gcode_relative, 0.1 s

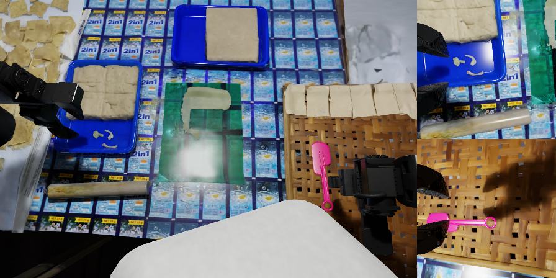R 269 -335 154, 17 -25 -95, 5 97 -24, 36. L 448 364 142, -3 -17 -98, -98 17 0, 40. Camera 155 17 871, 32 -1 -95, -4 -100 0

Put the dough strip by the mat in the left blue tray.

M2
